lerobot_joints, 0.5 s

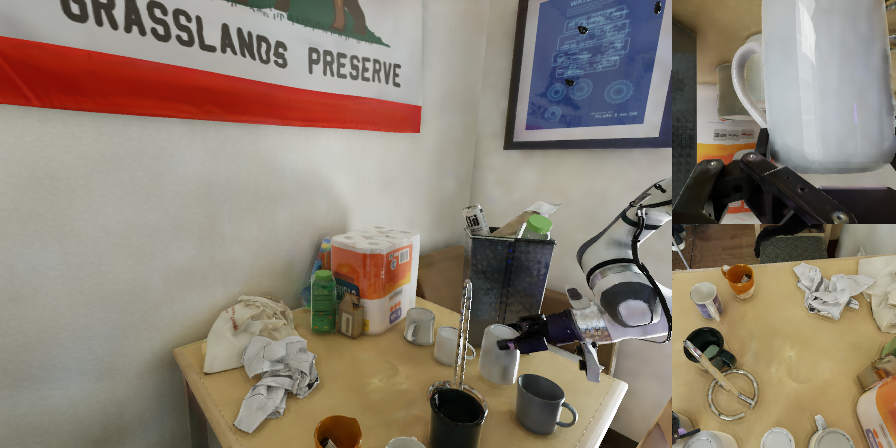R joints -34 24 2 -128 110 133 -153, 588 -210 132, 82 31 -47, -35 94 0, 83. Camera 257 577 573, 77 -60 -21, -61 -79 2
{"j1.pos": -34.2, "j2.pos": 24.3, "j3.pos": 2.3, "j4.pos": -128.2, "j5.pos": 109.8, "j6.pos": 133.0, "j7.pos": -152.6, "grip.pos": 94}

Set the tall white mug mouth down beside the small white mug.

{"j1.pos": -34.2, "j2.pos": 23.9, "j3.pos": 2.4, "j4.pos": -129.2, "j5.pos": 110.6, "j6.pos": 133.7, "j7.pos": -152.6, "grip.pos": 49}
